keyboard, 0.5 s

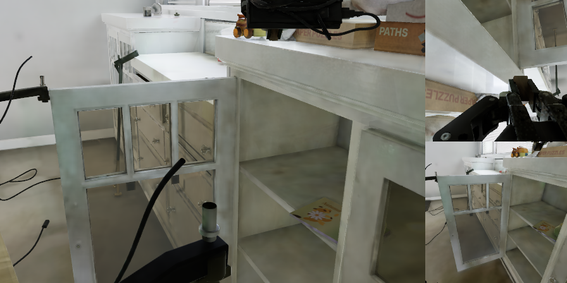R 116 50 768, 3 63 78, -100 1 3, 16. Camera 470, 0 33 94, 100 0 0

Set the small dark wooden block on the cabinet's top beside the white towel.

> d44 r3 s33 e5 x16
